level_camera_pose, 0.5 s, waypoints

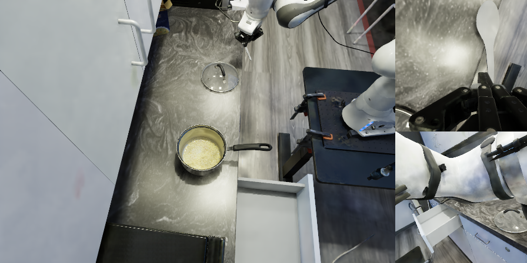R 226 892 905, -3 98 17, 98 0 20, 0. Camera 939, 1 89 45, 100 -1 0
R556723476497598517598500520000

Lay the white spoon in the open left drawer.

R564728472494598516595500531027
